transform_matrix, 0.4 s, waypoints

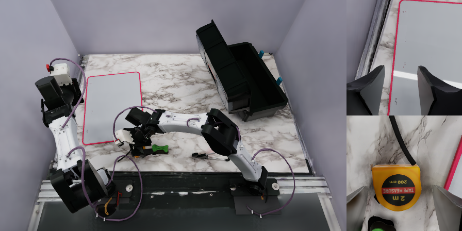R 173 185 31, -22 55 -81, 92 38 1, 78. L 332 431 232, 89 16 -43, 18 -98 -1, 42. Camera -202 35 946, 51 -1 -86, -1 -100 0
right matrix: -0.315 0.924 -0.216 0.173 0.745 0.382 0.547 0.185 0.588 0.012 -0.809 0.031; gripper: 0.078
left matrix: 0.421 0.178 0.889 0.332 0.069 -0.984 0.164 0.431 0.904 -0.008 -0.427 0.232; gripper: 0.042

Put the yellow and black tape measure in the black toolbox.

right matrix: -0.314 0.924 -0.218 0.172 0.760 0.382 0.526 0.184 0.570 0.000 -0.822 0.024; gripper: 0.079
left matrix: 0.420 0.182 0.889 0.332 0.068 -0.983 0.169 0.431 0.905 -0.011 -0.426 0.232
